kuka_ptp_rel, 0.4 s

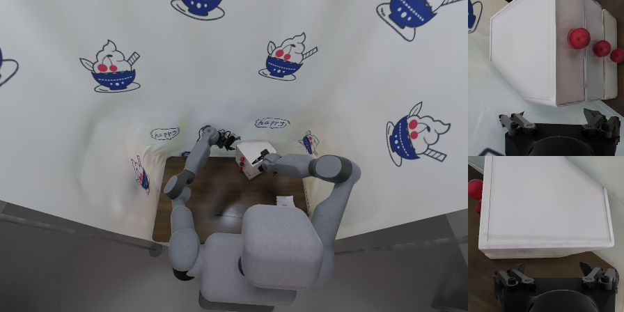R joints 58 74 -121 96 135 -24 24, 578 -135 186, 41 -5 -91, 56 -78 29, 89. L joints -1 -69 22 -48 35 -41 51, 712 52 188, 28 -61 -74, -44 61 -66, 89. Camera -10 60 1362, 47 2 -88, 6 -100 2

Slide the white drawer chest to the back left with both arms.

R: PTP_REL {A1 -2.38, A2 1.00, A3 1.04, A4 -4.48, A5 -2.54, A6 -2.25, A7 -2.46}
L: PTP_REL {A1 -0.72, A2 0.07, A3 5.13, A4 0.24, A5 -4.53, A6 1.72, A7 -1.69}
